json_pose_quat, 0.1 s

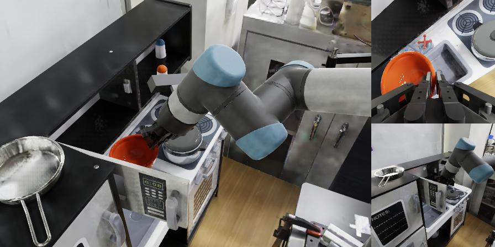R 543 0 233, 49 -2 -87, -55 -78 -30, 8. Camera 279 425 772, 29 -66 -70, -91 -41 0
{"arm": {"position": [0.543, 0.000, 0.233], "rotation": [0.077, -0.913, 0.320, -0.243], "gripper": 0.008}}

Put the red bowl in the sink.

{"arm": {"position": [0.562, 0.002, 0.126], "rotation": [0.128, -0.951, 0.164, -0.230], "gripper": 0.000}}
